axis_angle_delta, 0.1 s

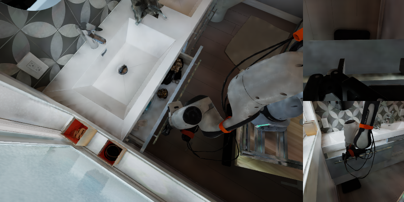R 499 166 -132, 17 -4 -99, 31 95 1, 88. Camera 554 326 751, 7 -29 -95, -97 -23 -1

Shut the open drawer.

position: 5.1 -1.7 -0.5; rotation: -0.59 -0.75 0.30 1.6; gripper: 8.7
